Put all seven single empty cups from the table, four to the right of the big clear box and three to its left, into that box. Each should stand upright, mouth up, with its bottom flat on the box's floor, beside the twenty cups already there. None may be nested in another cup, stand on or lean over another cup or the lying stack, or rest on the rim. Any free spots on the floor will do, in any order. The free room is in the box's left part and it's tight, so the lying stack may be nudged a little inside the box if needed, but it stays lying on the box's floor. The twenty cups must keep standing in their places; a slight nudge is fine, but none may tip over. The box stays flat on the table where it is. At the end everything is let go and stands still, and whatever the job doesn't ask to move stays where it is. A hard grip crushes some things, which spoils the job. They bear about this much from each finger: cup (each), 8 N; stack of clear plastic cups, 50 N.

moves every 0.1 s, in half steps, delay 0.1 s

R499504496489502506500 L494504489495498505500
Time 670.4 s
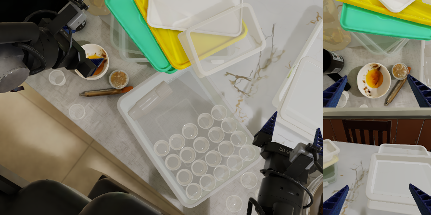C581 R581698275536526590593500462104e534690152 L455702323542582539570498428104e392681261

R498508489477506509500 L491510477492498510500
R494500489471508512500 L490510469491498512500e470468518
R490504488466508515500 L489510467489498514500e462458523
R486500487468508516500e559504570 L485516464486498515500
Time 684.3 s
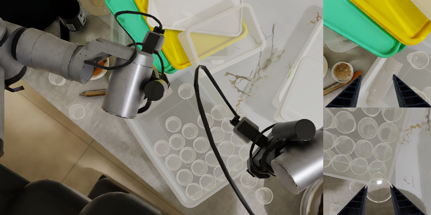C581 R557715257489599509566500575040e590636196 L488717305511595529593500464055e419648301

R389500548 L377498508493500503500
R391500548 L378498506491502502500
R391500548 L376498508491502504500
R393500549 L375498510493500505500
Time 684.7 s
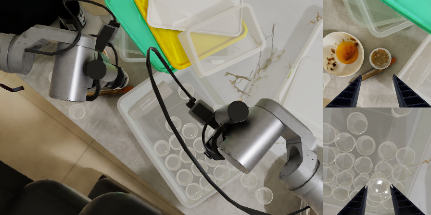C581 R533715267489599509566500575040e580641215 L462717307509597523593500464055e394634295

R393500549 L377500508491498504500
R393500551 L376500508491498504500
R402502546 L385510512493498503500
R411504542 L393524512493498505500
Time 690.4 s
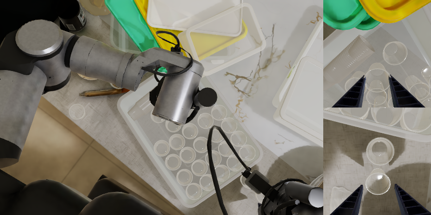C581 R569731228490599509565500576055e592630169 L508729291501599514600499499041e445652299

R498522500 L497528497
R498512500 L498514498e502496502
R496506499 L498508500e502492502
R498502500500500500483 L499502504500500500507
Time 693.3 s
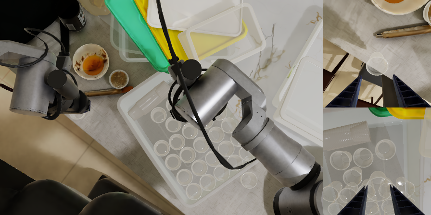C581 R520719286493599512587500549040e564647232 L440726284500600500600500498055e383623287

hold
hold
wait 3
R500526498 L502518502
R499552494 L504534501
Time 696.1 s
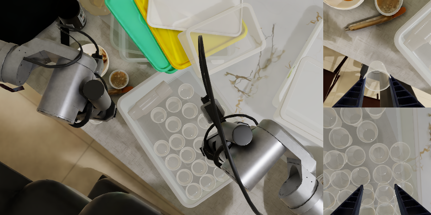C581 R538720264487596524588500548054e585647201 L461715279499600500599501483041e401635298

R576500404511500506500 L620502473502520498500
R571504409511500506500 L610504473500518500500
R568508414509500506500 L601504477500516500500
R546524440505500505500 L573516485502514500500e582498499
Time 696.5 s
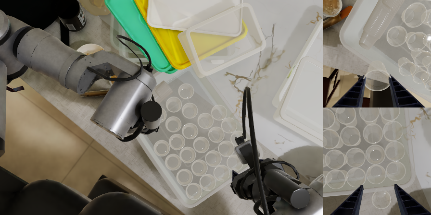C581 R553721246482593533587500549054e591637171 L486716272500600499595500470041e427646302

R528538465505502503500 L547526492502510500500e554492497
R512526484 L521518498
R504510491 L506504499
hold
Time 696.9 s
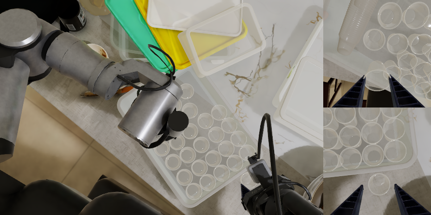C581 R558726239480591536587501548054e590631161 L494719270500600500593500464041e438647302

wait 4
R500516500 L500526502
R500532500 L500554502
R498536498 L495564497
R498530498 L495560495
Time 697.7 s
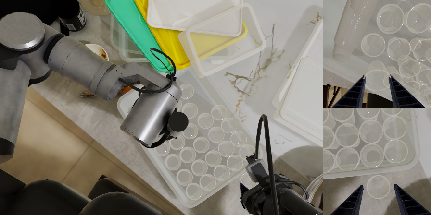C581 R558730239480591536587500549054e590633161 L495726271501600501593500464041e437650301

R500524498 L497542497
R500522498 L497526497
R500514498 L498514498
R500506498 L497508497
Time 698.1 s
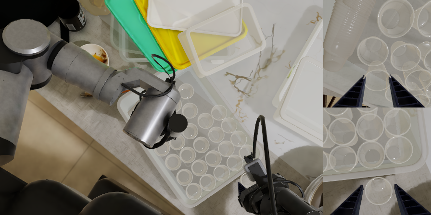C581 R558734239480591536587500548054e590637162 L494733271500600501593500464041e437653300

R502502498498500500484 L498504498498500500507
R500502498500500500484 L498502498498500500507
R500500500500500500491 L498500500500500500505
hold
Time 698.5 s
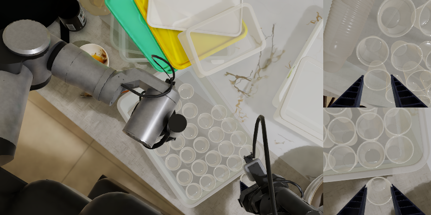C581 R558735239480591536588500548041e590637162 L494734271500600500593500464047e437654300

hold
hold
R501472494 L498484500
R502444490 L500466500
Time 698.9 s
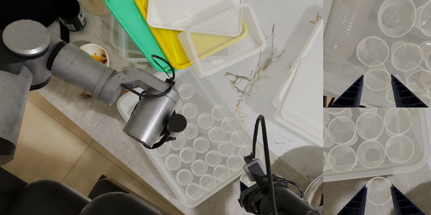C581 R558734239480591535588501548041e590636161 L494734271500600500593500464047e437653300

R506414493502506498500 L499440504500500500508
R504398491502512498500 L494424507500500500508
R482422535502520498500 L464432533
R462454580500528498500 L436446558
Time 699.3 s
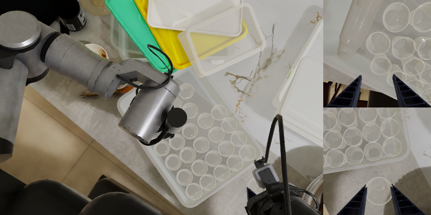C581 R559718237483592536591501541041e590625161 L491722273499600500594501465055e434647302

R444476607502528500500 L417466570
R444490617504528499500 L415478570
R444500617502530500500e476608640 L411488569
R444500615502530500500e457588642 L413492571
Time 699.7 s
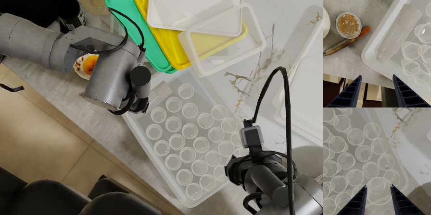C581 R548714258492592539598500519041e590643182 L474715288499600500593501464055e414637302

R444500615502530500500 L419498564
R445502613500530500500 L427500562
R451504604500530500500 L444502549
R457506597500528500500 L457500540
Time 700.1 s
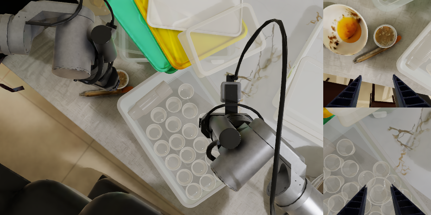C581 R537714282501591541600501496041e579656209 L458715301500600500593500463055e398630297

R471520567500522498500 L477500520
R483534541500516498500 L494500507e493506496
R493526515498508500500 Le497510497
R497506505
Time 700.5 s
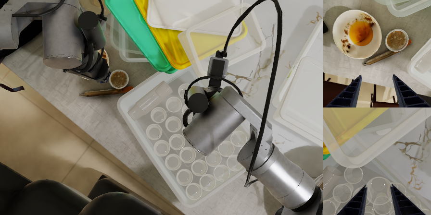C581 R531719294508591540598500482041e568658222 L454715305500600500593500464055e394628295

hold
hold
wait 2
R498526500
R497552497
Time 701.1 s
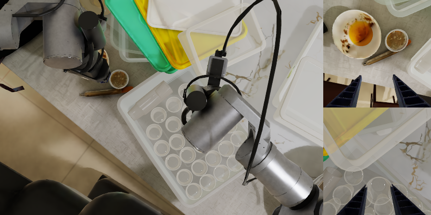C581 R531720295508591540598500481041e567659222 L454715305500600500593500464055e394629295

R498564491
R499560496
R498544498
R499528496
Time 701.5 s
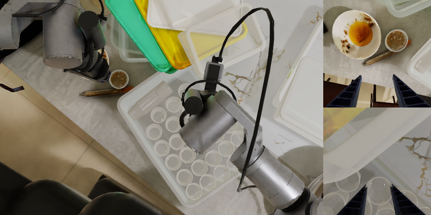C581 R531731294508591540598500481041e566663220 L454715305500600500593500464055e394629295

R500514500
R500508498
R500502500500500500508
R500502500500500500508
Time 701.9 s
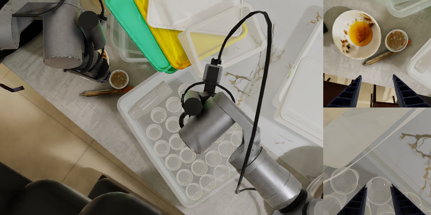C581 R531733294508591540598500481042e565665220 L454715305500600500593500464055e394629295

R498502500500500500505
hold
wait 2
R499482494
R497466487
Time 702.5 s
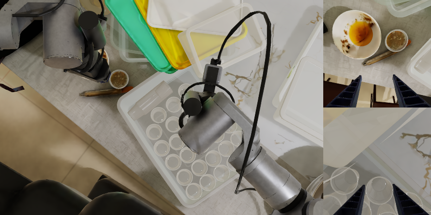C581 R530733294508592539598500481048e566664219 L454715305500600500593500464055e394629295

R498442481502500500507
R497428477502500500507
R496430481
R495440485
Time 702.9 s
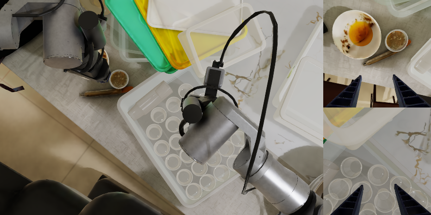C581 R530722289508592539598500480054e568661219 L454715305500600500593500464055e394629295

R498466491
R500488500
hold
hold
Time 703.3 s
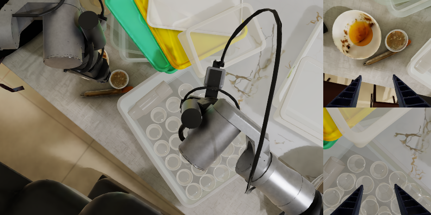C581 R529716288508591540598500481055e570659220 L454715305500600500593500464055e394629295

hold
hold
hold
hold
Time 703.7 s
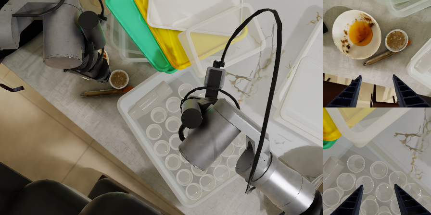C581 R529716287508591540598500481055e570659220 L454715305500600500593500464055e394629295

hold
hold
hold
hold
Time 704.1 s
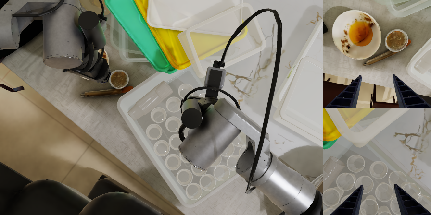C581 R529716287508591540598500481055e570659220 L454715305500600500593500464055e394629295

hold
hold
hold
hold
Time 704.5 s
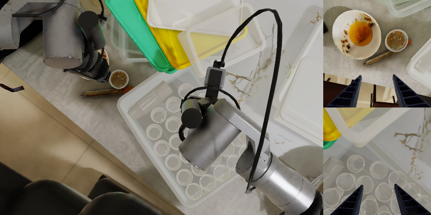C581 R529716287508591540598500481055e570659220 L454715305500600500593500464055e394629295

done
